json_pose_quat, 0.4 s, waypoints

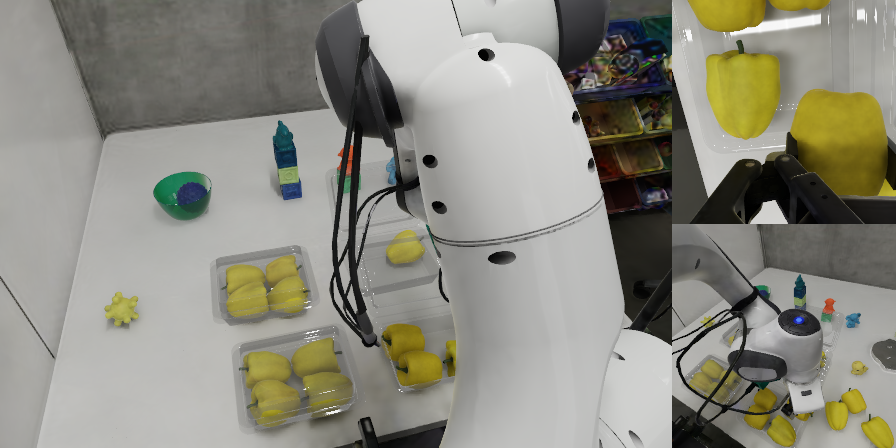R 418 -207 121, 0 -1 -100, 99 -15 1, 60. Camera -112 214 860, 73 -19 -66, -26 -97 0
{"arm": {"position": [0.418, -0.207, 0.121], "rotation": [0.004, 0.759, 0.651, 0.000], "gripper": 0.060}}

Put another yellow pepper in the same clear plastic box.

{"arm": {"position": [0.411, -0.181, 0.129], "rotation": [0.000, 0.732, 0.681, -0.002], "gripper": 0.035}}
